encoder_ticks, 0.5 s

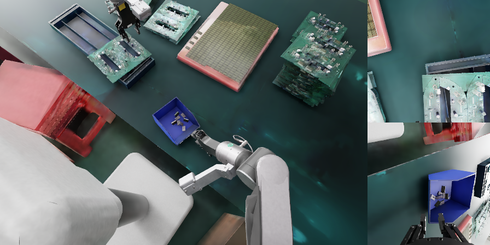R joints 5 52 -24 -111 -40 -48 50, 334 -110 77, 14 65 -75, 16 73 66, 21. L joints -88 43 109 -55 -18 -2 -73, 520 331 95, -2 -13 -99, -99 16 0, 46. Camera 156 -191 701, 29 22 -93, 60 -80 0
2110,2637,1779,787,1595,1505,2615,21,1046,2542,3290,1427,1838,2022,1217,46

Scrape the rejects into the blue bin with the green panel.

done
